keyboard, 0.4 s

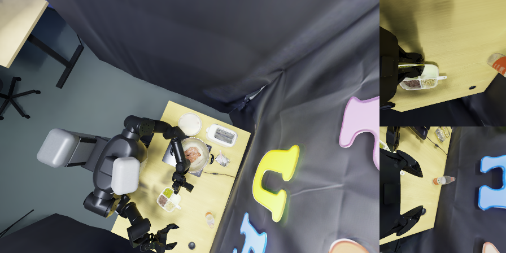R -73 1211 -570, 79 60 -13, -14 -3 -99, 92. L -108 1425 -347, -10 75 -66, -50 -61 -62, 3. Camera 1446, 0 99 15, 100 0 0

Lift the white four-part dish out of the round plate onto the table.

L> f1 s1 x3
